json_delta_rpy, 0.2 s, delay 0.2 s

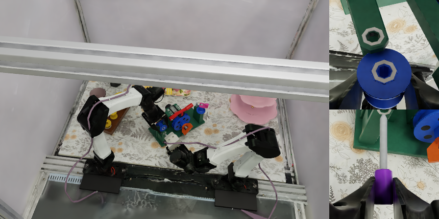R 107 -15 112, 79 51 -34, 61 -71 35, 18. L 194 53 126, 3 -34 -94, 63 -72 28, 39. Camera -585 -59 1262, 62 8 -78, 13 -99 0

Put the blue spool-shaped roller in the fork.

{"right": {"position": {"x": 0.2, "y": 0.3, "z": 0.2}, "grip": 0.00}, "left": {"position": {"x": -0.6, "y": 0.4, "z": -0.8}, "grip": 0.00}}
